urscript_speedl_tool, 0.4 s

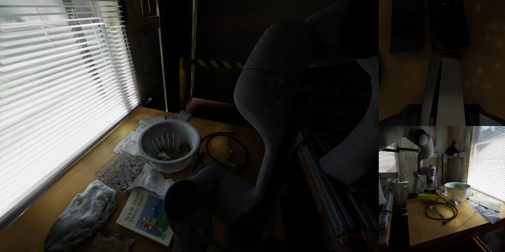R 45 555 132, 20 98 0, -33 7 -94, 41. Camera 607, 1 63 77, 100 -1 0

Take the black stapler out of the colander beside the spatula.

speedl(in_tool([-0.005, 0.001, 0.028, 0.00, 0.00, 0.00]), a=5)
rq_move(137)
